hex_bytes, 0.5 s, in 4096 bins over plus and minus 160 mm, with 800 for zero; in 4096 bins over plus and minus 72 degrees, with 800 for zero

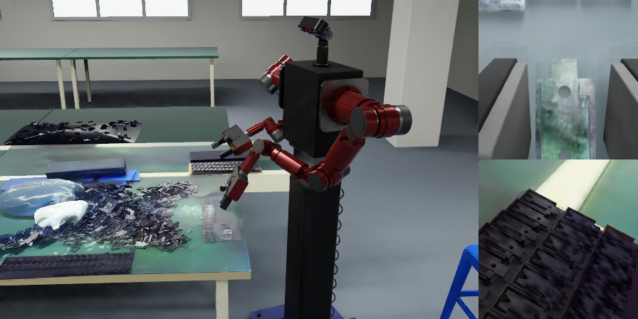R -97 761 2205, -85 41 -33, -46 -28 84, 78. L -60 836 1779, -50 86 -2, -4 0 100, 24. Camera 855, 0 34 94, 100 0 0

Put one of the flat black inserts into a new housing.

80080080080080080001785E7F86F7800800800B25
